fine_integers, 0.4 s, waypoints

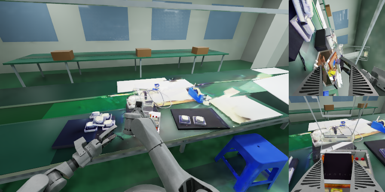R 522 42 162, 82 -11 -56, -14 -99 -1, 87. L 398 211 133, 81 -59 0, -13 -18 98, 85. Base. Camera -117 26 685, 87 0 -50, 0 -100 1
52214,4174,16172,27199,-1931,14503,8705,39818,21102,13270,15368,5790,9049,8463,0,0,0

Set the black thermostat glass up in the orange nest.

52408,3928,15305,27189,-1914,14533,7630,39804,21092,13243,15361,5798,9040,8612,-4,-17,3
